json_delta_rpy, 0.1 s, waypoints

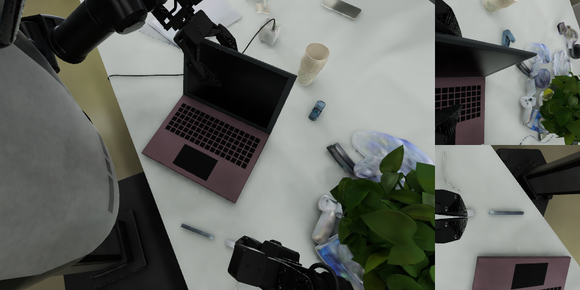R 258 -192 78, -29 43 -86, 67 73 14, 0. L 396 192 196, 48 -59 -65, -77 -64 1, 92. Camera 205 -188 706, 15 37 -92, 93 -37 0

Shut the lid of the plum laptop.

{"right": {"position": {"x": -0.1, "y": 0.1, "z": 0.0}, "rotation": {"roll": -0.4, "pitch": 0.2, "yaw": 0.1}}, "left": {"position": {"x": -17.3, "y": -16.2, "z": 5.6}, "rotation": {"roll": -0.4, "pitch": -0.7, "yaw": 0.5}}}
